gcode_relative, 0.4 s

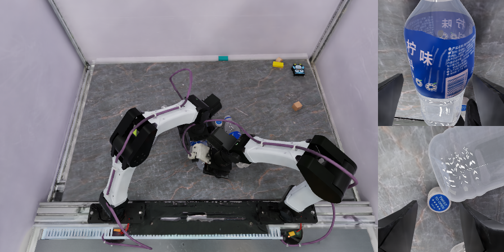R 163 -65 27, 4 42 -91, 99 -10 0, 52. L 264 6 43, 13 4 -99, 25 -97 -1, 85. Camera -167 14 948, 49 3 -87, 0 -100 -3

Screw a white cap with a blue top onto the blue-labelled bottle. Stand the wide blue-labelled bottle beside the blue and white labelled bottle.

T1 G91 G1 X-1.4 Y-1.8 Z-4.7 A-0.1 B0.1 C0.0 S51.4
T2 G91 G1 X-1.7 Y2.6 Z-11.1 A0.5 B0.5 C0.1 S85.4
